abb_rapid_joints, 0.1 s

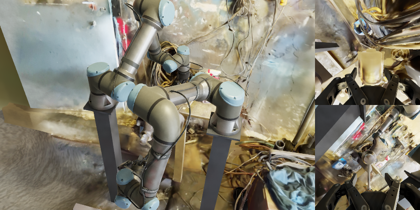R joints 61 -161 -88 -109 64 -230, -147 39 34, 100 -4 0, -3 -66 75, 88. L joints -115 -137 -114 -16 88 -81, 447 -34 29, 7 -5 -100, 83 -56 9, 87. Camera -1098 -297 1243, 73 21 -66, 28 -96 0
T_ROB_R: MoveAbsJ [60.9,-161.1,-87.8,-109.4,63.9,-229.9], vmax, fine, tool0;
T_ROB_R: g_MoveTo 87.6;
T_ROB_L: MoveAbsJ [-114.9,-136.7,-113.9,-15.6,87.8,-81.2], vmax, fine, tool0;
T_ROB_L: g_MoveTo 87.1;

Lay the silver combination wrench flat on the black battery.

T_ROB_L: MoveAbsJ [-114.9,-132.3,-115.1,-18.7,87.9,-81.7], vmax, fine, tool0;
T_ROB_L: g_MoveTo 87.5;
